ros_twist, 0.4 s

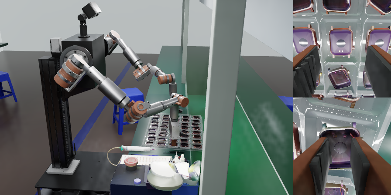R 516 -209 22, 1 1 -100, 14 -99 -1, 19. L 515 26 67, 8 0 -100, -1 -100 0, 42. Camera 517 -1776 874, -10 93 -34, 99 10 0

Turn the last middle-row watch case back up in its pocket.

right_twist: {linear: {x: 0.000, y: 0.001, z: 0.028}, angular: {x: 0.01, y: 0.00, z: 0.00}}
right_gripper: {position: 0.030}
left_twist: {linear: {x: 0.001, y: -0.002, z: 0.036}, angular: {x: -0.10, y: -0.11, z: -0.27}}
left_gripper: {position: 0.066}
